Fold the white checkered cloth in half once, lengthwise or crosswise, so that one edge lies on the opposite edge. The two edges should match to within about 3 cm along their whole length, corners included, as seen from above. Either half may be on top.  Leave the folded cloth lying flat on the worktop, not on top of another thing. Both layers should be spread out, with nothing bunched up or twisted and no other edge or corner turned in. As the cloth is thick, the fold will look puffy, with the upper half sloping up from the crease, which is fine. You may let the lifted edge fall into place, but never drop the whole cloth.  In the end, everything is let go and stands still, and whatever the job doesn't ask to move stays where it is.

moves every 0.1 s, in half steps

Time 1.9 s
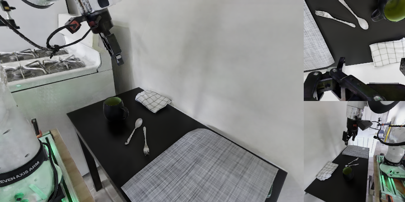C532 R469549388529595509456505590085e375467290

R516522514508498505493
R533544527515494512493
R545562538522492517494
R553574545524488520494
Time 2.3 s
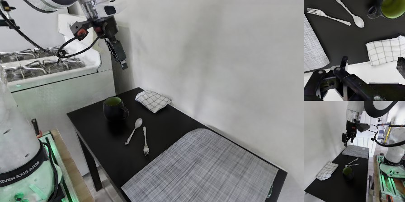C532 R472554391525595516454497589077e380464293

R556578550525488522493
R555578551525488522494
R556578553525488522493
R557578554524488520493
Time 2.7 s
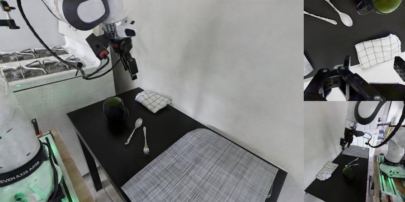C532 R479565397514594530451480585067e396457299

R560572555524488520495
R563572557523488519494
R569572559525488518494
R572572556523488514494
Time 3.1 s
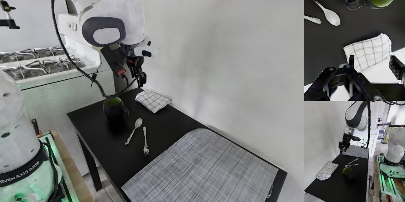C532 R485575403501590543451463579057e413454308

R577574556523488514493
R580574557522488512493
R575574557522488512494
R576574559523486514493
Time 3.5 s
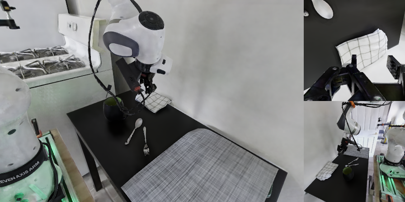C532 R492584408492585553452451572050e424455322

R577574561523486514493
R578574558523486514494
R578578555526488515494
R579580552526488515494
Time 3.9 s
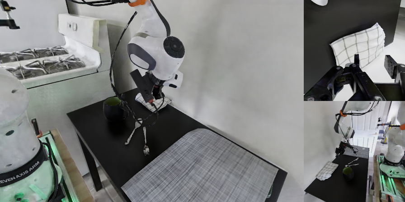C532 R500595416481576562453437562040e437463340

R576580552526488515495
R576582552524488513495
R570584553523490511495
R565580552521492511495
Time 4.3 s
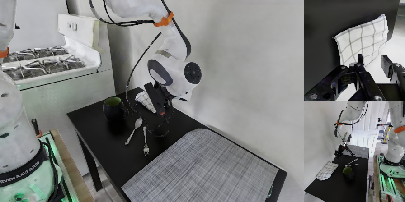C532 R508606421472567569457427553031e449474352

R551562544516492507500
R545552538515494505495
R541540536515494505495
R536532532515496505495
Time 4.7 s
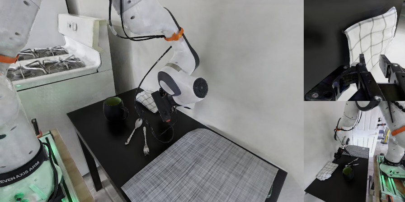C532 R512614425468563571458423549026e457483357

R534528528514496503500
R531524523511496503500
R527520521511496503500
R524516520510498501500
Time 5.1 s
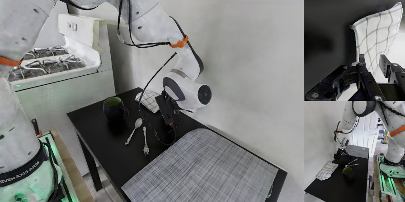C532 R515618427465559573459421545026e462489359

R521514520510498501500
R520512518510498501500
R520510518510498501500
R518506515510498501500
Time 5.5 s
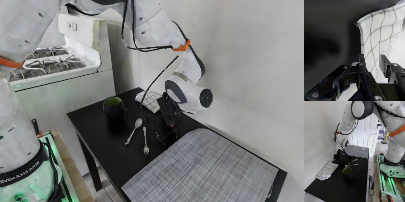C532 R517621428464558573460420544026e464492360

R516502511509498499500
R513498510507500500500
R511496510507500500500
R511494510507500500500
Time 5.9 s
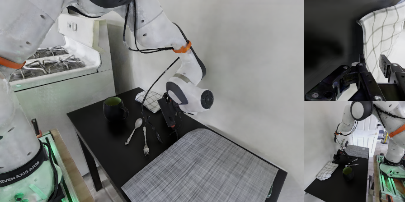C532 R517621429464557574460419543026e465493360

R511494510507500500500
R510496508
R507498503
hold
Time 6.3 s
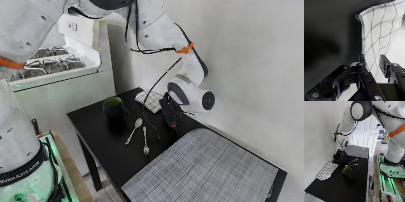C532 R519621429464555575460418541026e466494359

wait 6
R500506500
R502512499
R502516499
R503520501499502498500
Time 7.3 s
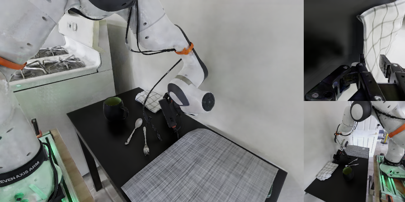C532 R518622430464555575460418541026e466495359

R504522502
R506518501
R506520501
R507520500
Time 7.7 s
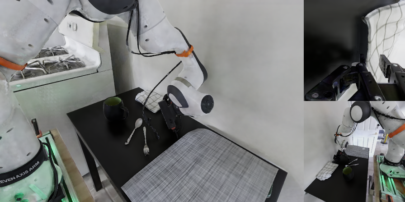C532 R518623430464554576461417541026e467496360

R507522500
R507524500
R507524500
R507524500
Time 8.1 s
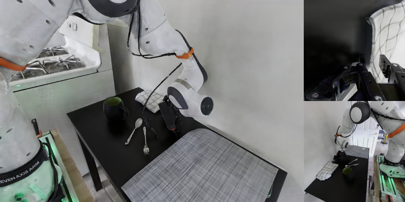C532 R518625430464554576461417540026e468498360

R500500500500500500500
hold
hold
hold
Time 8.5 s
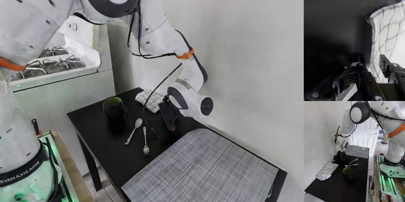C532 R518625430464554576461417540026e468498360

hold
hold
hold
hold
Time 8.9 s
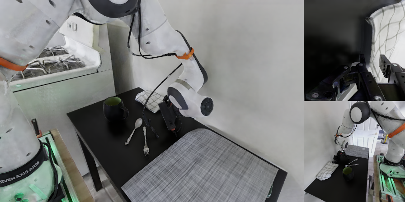C532 R518625430464553576461417540026e468498360

hold
hold
hold
hold
hold
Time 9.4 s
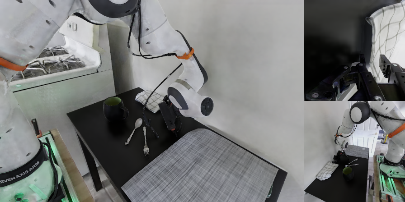C532 R518625430464554576461417540026e468498360

hold
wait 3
R498502504
R495504508496502498500
R490506511
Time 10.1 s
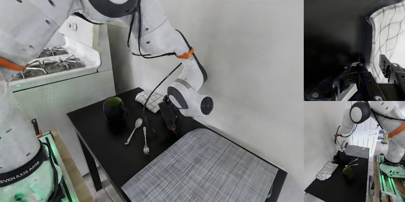C532 R519625430464555576460418540026e468498360

R483506515
R484508512498502501492
R484510508498502501492
R486510504498502501476
